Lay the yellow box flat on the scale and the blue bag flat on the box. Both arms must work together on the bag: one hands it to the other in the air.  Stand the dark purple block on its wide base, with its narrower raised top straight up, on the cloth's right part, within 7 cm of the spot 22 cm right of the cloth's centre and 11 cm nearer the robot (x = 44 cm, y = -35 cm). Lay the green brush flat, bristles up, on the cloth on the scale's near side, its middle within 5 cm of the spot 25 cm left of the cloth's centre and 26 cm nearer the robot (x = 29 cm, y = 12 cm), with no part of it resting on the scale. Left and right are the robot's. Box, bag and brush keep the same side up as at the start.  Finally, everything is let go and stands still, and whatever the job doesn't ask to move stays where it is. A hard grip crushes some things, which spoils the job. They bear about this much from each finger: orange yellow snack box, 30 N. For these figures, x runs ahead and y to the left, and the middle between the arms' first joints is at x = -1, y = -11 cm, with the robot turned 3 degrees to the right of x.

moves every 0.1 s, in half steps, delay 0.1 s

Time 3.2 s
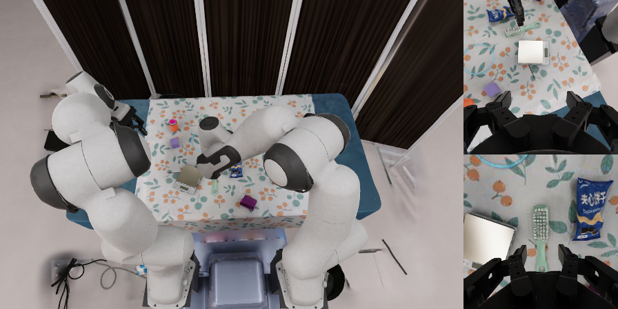C558 R478767394501600500600499499049e539628332 L404727403539591484463500407085e428618316

hold
hold
hold
hold
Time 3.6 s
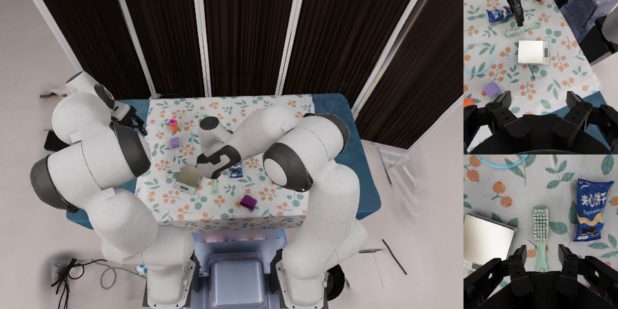C558 R478768394501600500600499499049e539628332 L404727403539591484463500407085e428618316

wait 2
R499528502
R497556507500498500500
R497574507
R499582506
R499570506
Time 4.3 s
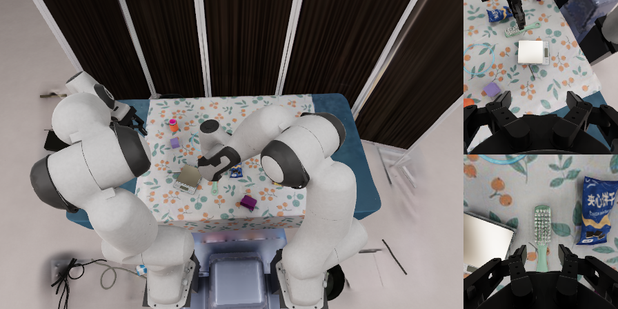C558 R477773394501600500600499501049e538630335 L404727403539591484463500407085e428618316

R498554508
R498530510
R496514509503506499500
R498504508503506499500
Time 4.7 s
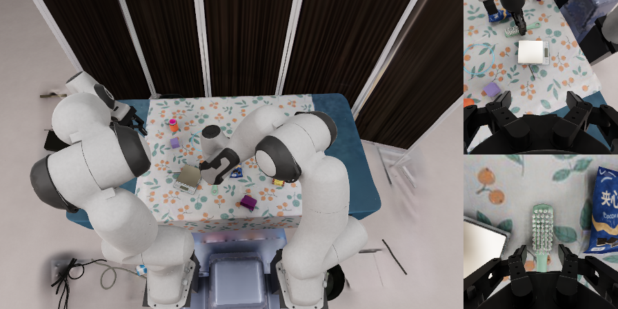C558 R478781394500600499600500502049e535635341 L404727403539591484463500407085e428618316

R499502506503506499500
R500502504503506497500
R501502503503506497500
hold
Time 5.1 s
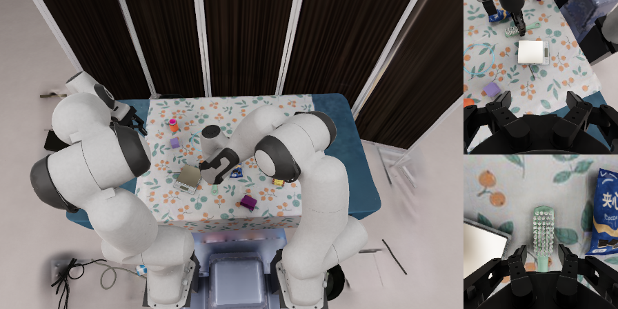C558 R477781395500600499600500501049e535635341 L404727403539591484463500407085e428618316

hold
hold
hold
hold
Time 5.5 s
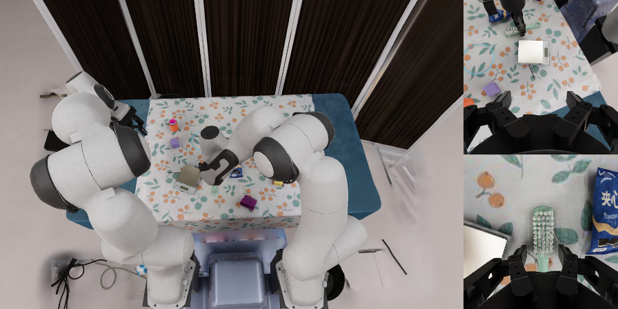C558 R477781395501600500600499500049e534635340 L404727403539591485463500407085e428618316

hold
hold
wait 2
R500500500500500500460
R500500500500500500460
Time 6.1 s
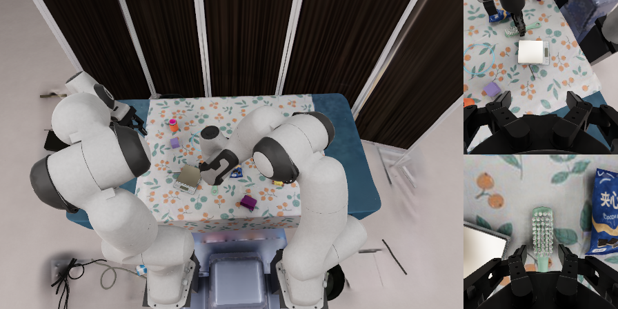C558 R477781395501600500600499499048e534635340 L404727403539591485463500407085e428618316

R500500500500500500460
R500500500500500500463
R500500500500500500472
R500502500500500500474
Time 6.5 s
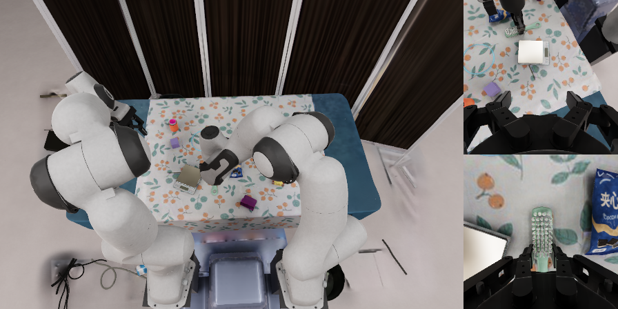C558 R477781395501600501600499499026e534635340 L404727403539591485463500407085e428618316

R492476494500494500474
R483452485500490500474
R462426472498468499490
R450406455498448499490
R436408439496432498490
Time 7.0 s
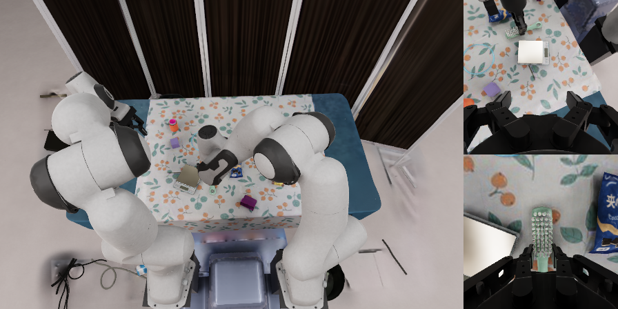C558 R473778394500600502600500506026e534634338 L404727403539591485463500407085e428618316

R429420430497424497490
R427444424497422497490
R424466421496420494490
R423482423496418494490
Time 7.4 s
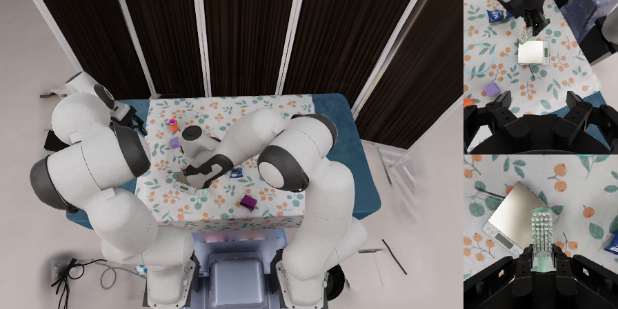C558 R460768384498600502591501541026e534630333 L404727403539591485463500407085e428618315

R419490423496418494490
R416504428496420494490
R418516434495424496490
R431530448495432496490
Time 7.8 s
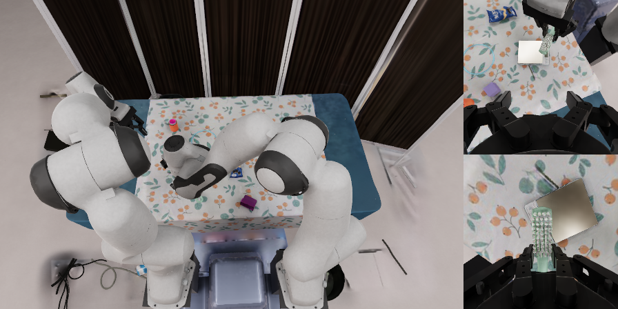C558 R447766373499600503569499572026e531631332 L404727403539591485463500407085e428618315

R444540459495440496490
R462548473496452494490
R473550483495460496490
R483550490495472496490
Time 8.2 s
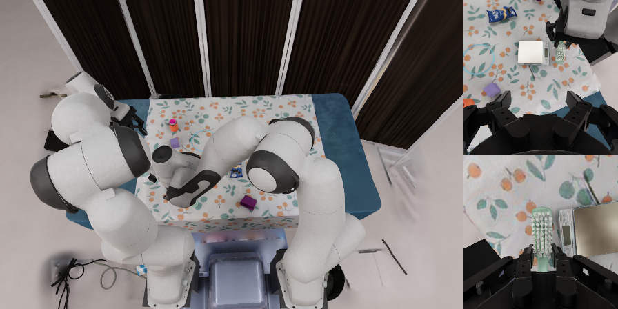C558 R439771366499600503547498588026e526635335 L404727403539591485463500407085e428618315

R488546497497480497490
R491538500496486498490
R492532503498490499490
R493524506497492501490
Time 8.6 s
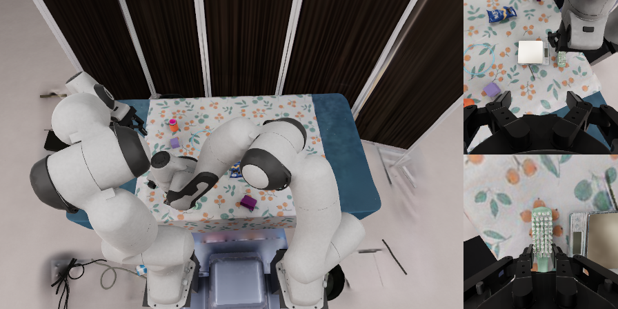C558 R438778364500600501540499592026e523640338 L404727403539591485463500407085e428618315

R495518506500492500490
R496510505500494500490
R496504505500494500490
R495500502
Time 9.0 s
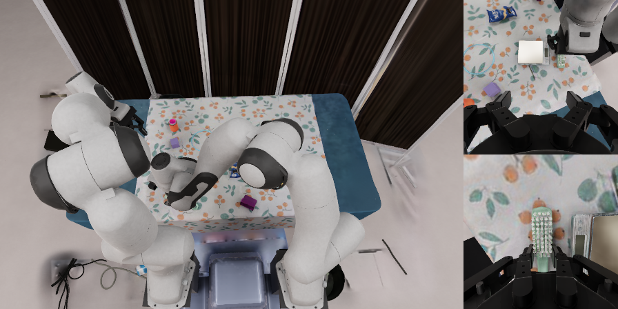C558 R437781365501600501539499592026e522642339 L404727403539591485463500407085e428618315

R497500503
R497500503
hold
hold
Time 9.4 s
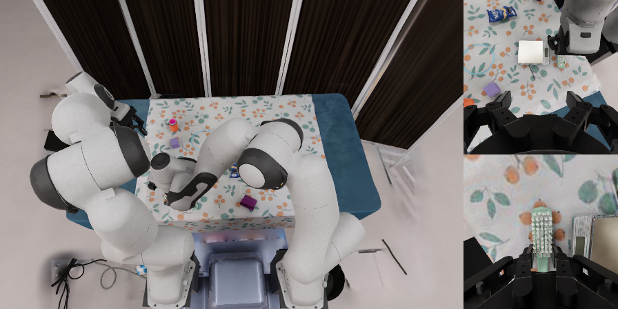C558 R437780365500600501538499593026e521642339 L404727403539591485463500407085e428618315

hold
hold
hold
hold
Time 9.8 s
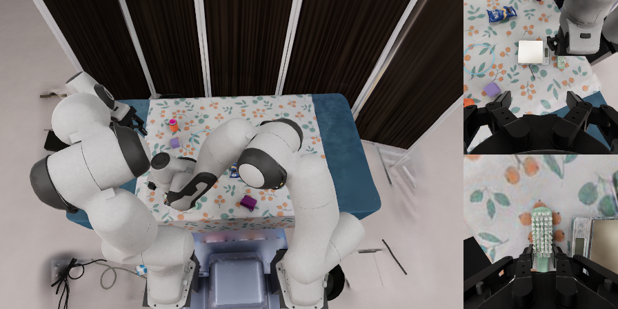C558 R437781365500600501536499593026e521642340 L404727403539591485463500407085e428618315

hold
R500498500500500500518
R500498500500500500518
R501498498500500500518
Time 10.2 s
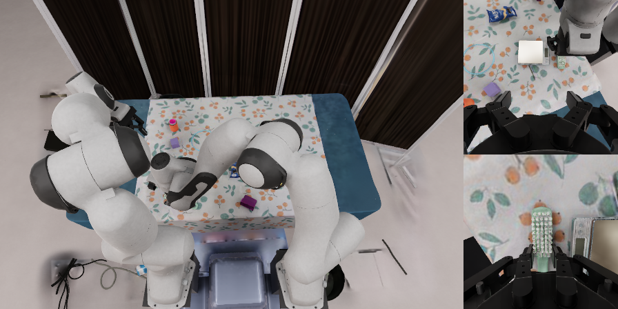C558 R437781365500600501536499593029e521642340 L404727403539591485463500407085e428618315

R501498498500500500512
R503472499498502499500
R504446500
R531412505500514500500
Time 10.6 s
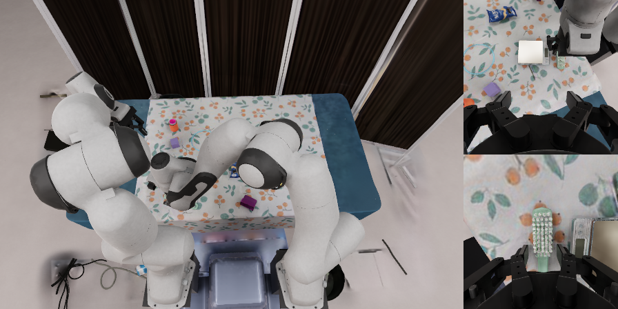C558 R436780365500600501536499593044e522641339 L404727403539591485463500407085e428618315

R561384511499524497500
R608390519500536496540
R646408522500544496540
R673442521501548494538
